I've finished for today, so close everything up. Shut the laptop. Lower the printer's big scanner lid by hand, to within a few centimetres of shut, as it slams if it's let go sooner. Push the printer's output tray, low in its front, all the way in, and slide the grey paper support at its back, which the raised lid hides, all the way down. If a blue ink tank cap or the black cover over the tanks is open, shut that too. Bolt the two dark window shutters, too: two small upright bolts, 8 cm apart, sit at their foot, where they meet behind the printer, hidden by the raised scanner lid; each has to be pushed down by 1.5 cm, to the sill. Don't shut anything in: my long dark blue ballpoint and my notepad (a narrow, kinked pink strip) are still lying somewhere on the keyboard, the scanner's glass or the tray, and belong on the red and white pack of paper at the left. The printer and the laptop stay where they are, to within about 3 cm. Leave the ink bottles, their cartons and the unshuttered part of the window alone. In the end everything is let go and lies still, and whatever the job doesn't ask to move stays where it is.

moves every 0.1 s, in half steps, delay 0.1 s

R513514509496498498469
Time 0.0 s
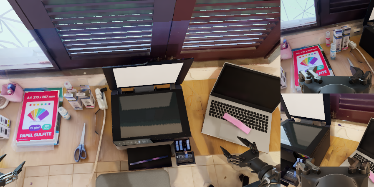C565 R591730305460557572588502547090e602694162 L372729287525558577595500469090e383698149

R527526518494494496469
R554550537489488491477e568440562
R573570551485484487493e585428589
R581586553479482485500
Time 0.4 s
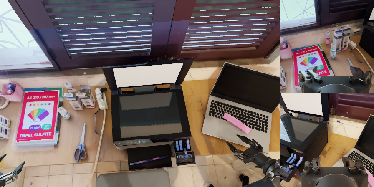C565 R602738311460564566585499553060e610689172 L372729287525558577595500469090e383698149

R577584555479482485500
R578580559481482485500
R578580561481482487500
R580580561481482487500
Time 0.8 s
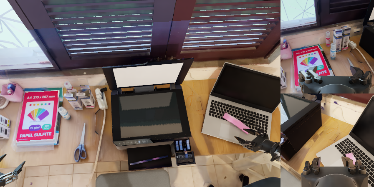C565 R618754321460576551578498563059e623682195 L372729287525558577595500469090e383698149

R578580561483482485500
R578580561483482485500
R578580559481482485500
R565582550485486487500
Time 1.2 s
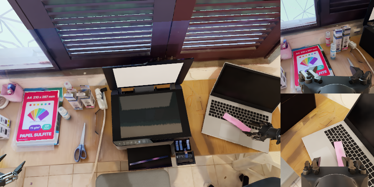C565 R633768331462584539570499572059e628680218 L372729287525558577595500469090e383698149

R548584541489490491500
R525582518490496495500
R510576505494498498500
R500554498
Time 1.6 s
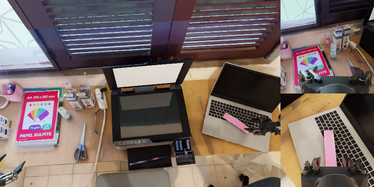C565 R641782338464588532565499576059e628681238 L372729287525558577595500469090e383698149

R502538494
R500518500
R502508498
hold
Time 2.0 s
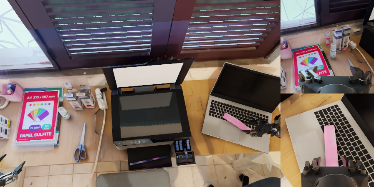C565 R641789337464588531565500576059e627682242 L372729287525558577595500469090e383698149

hold
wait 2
R498504502
R498506502
R498508502500498500500
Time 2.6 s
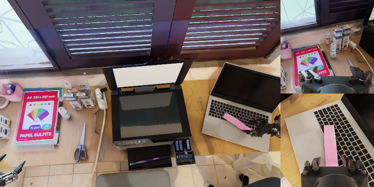C565 R641789337464588531565500576059e627682242 L372729287525558577595500469090e383698149

R500510502
R500510504500498500500
R500510504
R500508502500498500500
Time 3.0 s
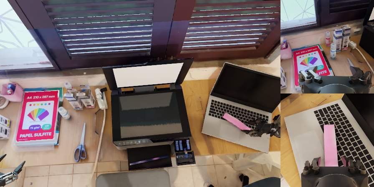C565 R641791338463588530564500577059e626682244 L372729287525558577595500469090e383698149

R498508502
R498508502498498500500
R498510504
R498510504500496500500
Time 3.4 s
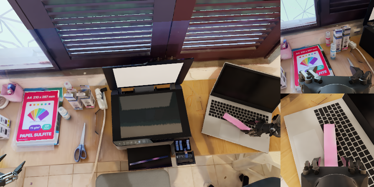C565 R641792338463588530563500578059e626683246 L372729287525558577595500469090e383698149

R498508502
R500508500
R498508500
R500510500
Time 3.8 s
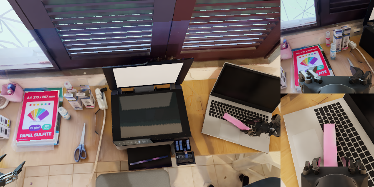C565 R640794339463588529562500579059e625684248 L372729287525558577595500469090e383698149

R500506502
R500508500
R500508500
R500508500
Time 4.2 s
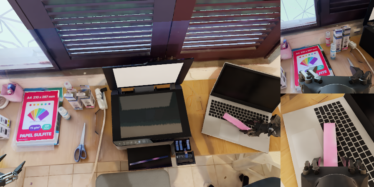C565 R640795339462588529562500579059e625684249 L372729287525558577595500469090e383698149

R500508500
R500500500
hold
R500498500
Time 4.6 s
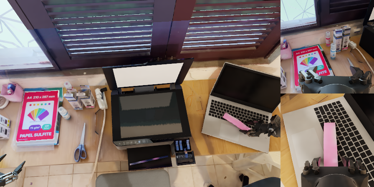C565 R640795339462588529562500579060e625684249 L372729287525558577595500469090e383698149

hold
hold
R500500500500500502467
R500500500500500502467
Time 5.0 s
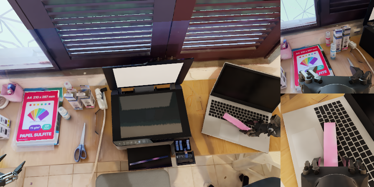C565 R640795339462588529562501579051e625684249 L372729287525558577595500469090e383698149

R500500500500500500476
R498500500500500500491
R498500500500500500491
R498500500500500500491
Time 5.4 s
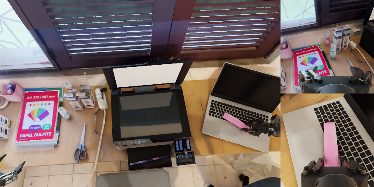C565 R640795339462588529562500578036e625684248 L372729287525558577595500469090e383698149

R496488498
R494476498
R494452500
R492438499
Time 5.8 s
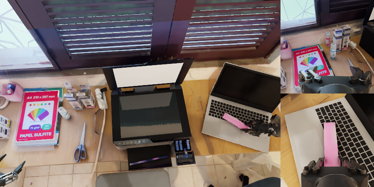C565 R639792337463589528562501579036e626683246 L372729287525558577595500469090e383698149

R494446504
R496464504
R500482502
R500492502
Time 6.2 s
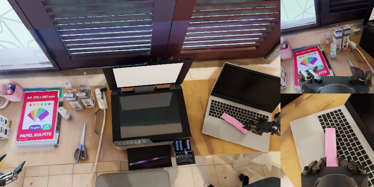C565 R638784338462588529562501579027e627681241 L372729287525558577595500469090e383698149

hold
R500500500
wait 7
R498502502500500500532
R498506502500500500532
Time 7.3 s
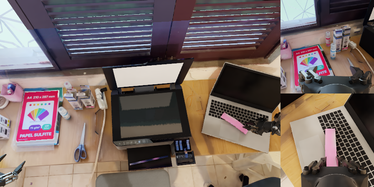C565 R638784338462588529562500578035e627681241 L372729287525558577595500469090e383698149

R498510502500500500523
R498510504498500500507
R498510504
R498510504
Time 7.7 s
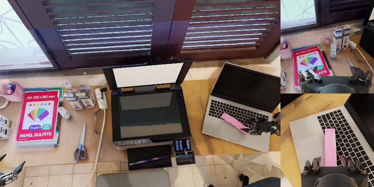C565 R638786338462588529562501578058e627681242 L372729287525558577595500469090e383698149

R500510504
R502510504
R500510504
R500510502
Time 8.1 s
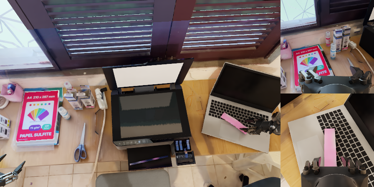C565 R637787339462588529562501578058e627682244 L372729287525558577595500469090e383698149

R500510502
R502512502
R502512502
R500512500
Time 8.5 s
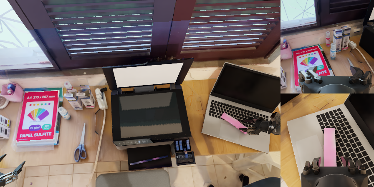C565 R637789340462588529562501578058e626682245 L372729287525558577595500469090e383698149

R500510500
R500510500
R502512500
R502512500
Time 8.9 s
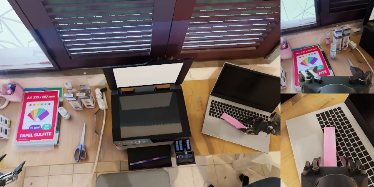C565 R637791340462588529562501578058e626682245 L372729287525558577595500469090e383698149

R502512500
R502510500
R502512500
R502512500
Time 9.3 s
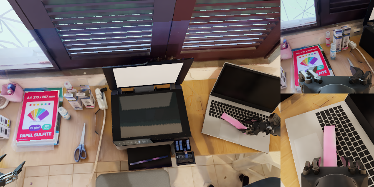C565 R637793340462588529562501578058e626683247 L372729287525558577595500469090e383698149

R500512500
R500510500
R502508500
R502508500
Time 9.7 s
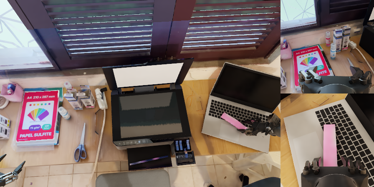C565 R637795340462588529562501578058e625683248 L372729287525558577595500469090e383698149

R502510500
R500508500
R500500500
hold
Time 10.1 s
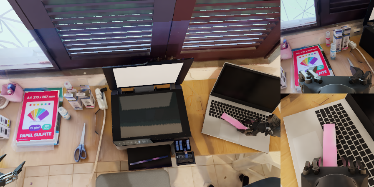C565 R637795340462588529562501578058e625684248 L372729287525558577595500469090e383698149

hold
hold
hold
R500500500500500500466
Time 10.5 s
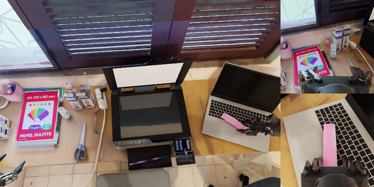C565 R637795340462588529562501578058e625684248 L372729287525558577595500469090e383698149

R500500500500500500466
R498502498500500502475
R500498500500500502489
R502498498500500500489
